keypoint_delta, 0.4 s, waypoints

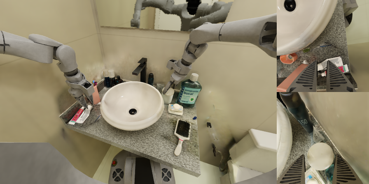R 218 488 627, -16 96 22, 80 0 60, 94. L -303 488 480, -1 99 12, -50 10 -86, 30. Base. Camera 594, 0 63 78, 100 0 0

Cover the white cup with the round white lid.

R511443488496501497504500502 L500500500502499504498500496 B500500500
